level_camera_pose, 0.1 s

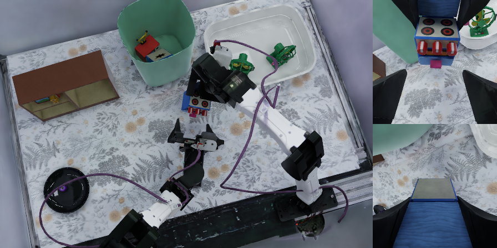R 44 1198 384, -24 89 40, 94 31 -12, 72. L 21 1219 285, 9 5 99, 96 28 -10, 92. Camera 1387, 0 97 23, 100 0 0
R511799346476589540594531488072 L505805321509505599596528490092

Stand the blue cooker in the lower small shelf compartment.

R511799346476589540594531488031 L505807323508507599595530491092
